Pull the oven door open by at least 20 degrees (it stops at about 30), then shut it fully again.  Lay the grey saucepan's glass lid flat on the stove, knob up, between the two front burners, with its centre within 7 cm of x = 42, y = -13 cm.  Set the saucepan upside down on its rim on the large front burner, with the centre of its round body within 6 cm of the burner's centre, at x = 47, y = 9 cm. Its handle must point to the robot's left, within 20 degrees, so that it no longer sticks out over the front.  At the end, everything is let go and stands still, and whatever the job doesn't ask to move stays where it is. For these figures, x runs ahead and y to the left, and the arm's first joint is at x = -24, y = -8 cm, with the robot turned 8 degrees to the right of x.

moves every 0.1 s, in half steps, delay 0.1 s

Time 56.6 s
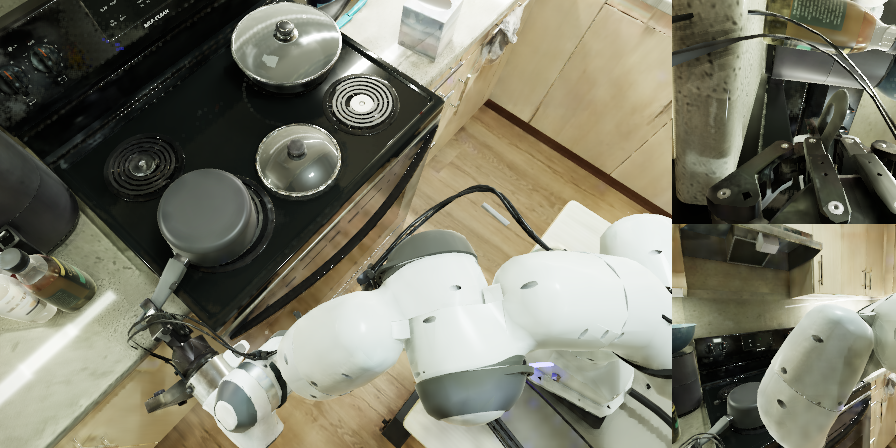C566 R409713303429496570491402485012e534627275

R500512498497502503510
R502510499497502503529
R502510499495502503522
R510510494495500503518
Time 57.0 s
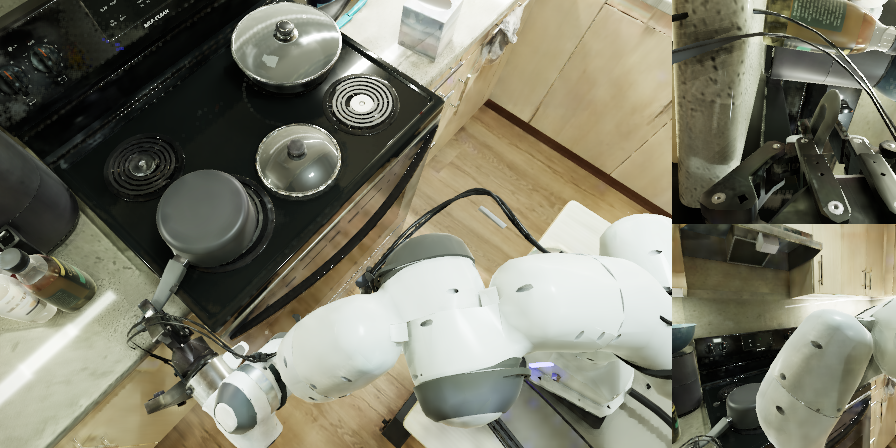C566 R408714302429495570492402484026e534628275

R519508488496500501512
R535506475
R545504467
R546504470
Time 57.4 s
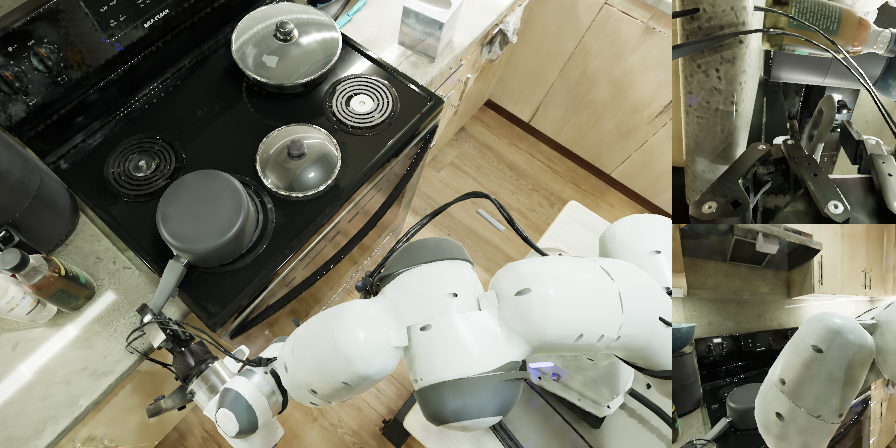C566 R409714300429494570494401484041e534629274

R549500475497502497500
R550496481495504497500
R549492485495504495500
R546490488495504495500
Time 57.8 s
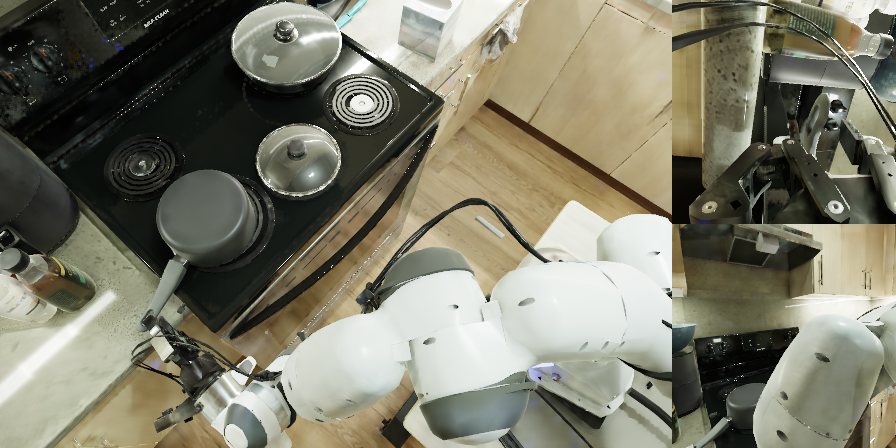C566 R412715295428492569495401484041e534629271

R544478488495502495500
R544470488493502494500
R541472493493502494500
R537478499493502494500
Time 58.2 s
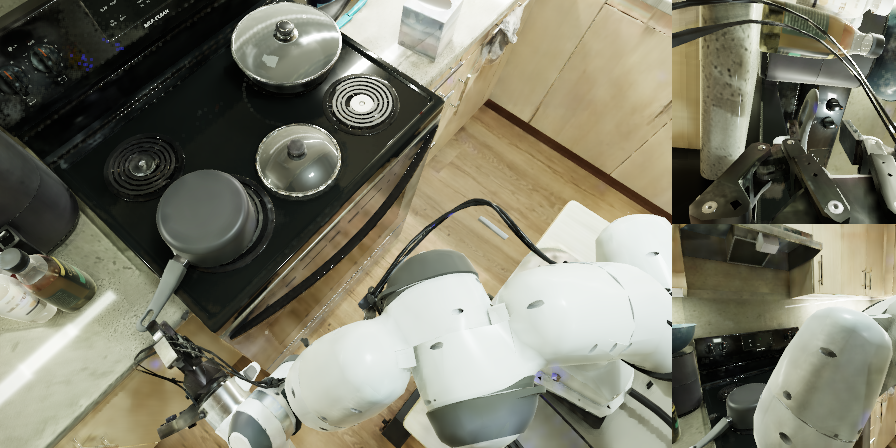C566 R414713292429492570495402483041e535626269

R534488504493502494500
R532494505495502495500
R530498505495504495500
R528498505495504495500
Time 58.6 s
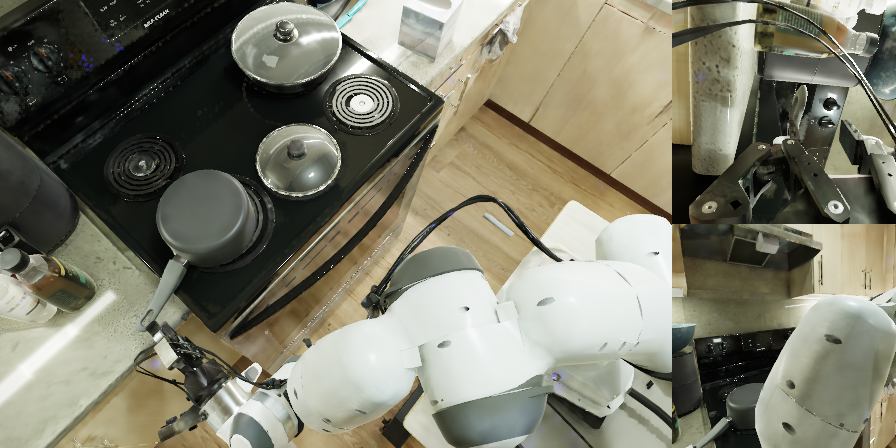C566 R416711292429492570495401484041e536623269

R524498504495502495500
R520500503497500495500
R515506506
R509508506
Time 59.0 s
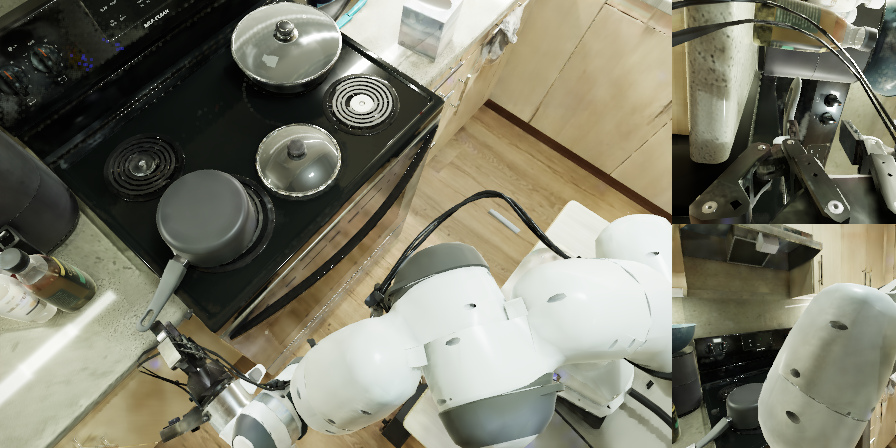C566 R418710291429494570494401485041e537621269

R503510505
R497508503
R494504501
R492502498
